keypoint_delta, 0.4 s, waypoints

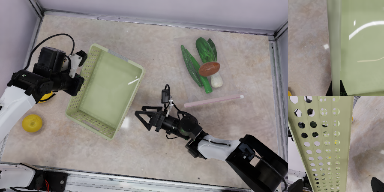R 5 797 208, -90 6 43, 25 88 41, 95. L -222 762 313, 32 87 37, 85 -10 -51, 5. Camera 920, 1 95 32, 100 -1 0

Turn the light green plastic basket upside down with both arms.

R498495503503490506506497512 L500500500496501503504499497
